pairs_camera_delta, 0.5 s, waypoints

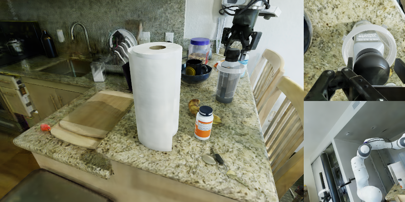R 315 -170 652, -6 88 47, 46 44 -77, 69. Camera 395, -3 -85 -52

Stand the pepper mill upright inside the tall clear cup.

position x=+1 y=-27 z=-17 rotation rx=+0.0 ry=-0.1 rz=+0.1 grip=-1
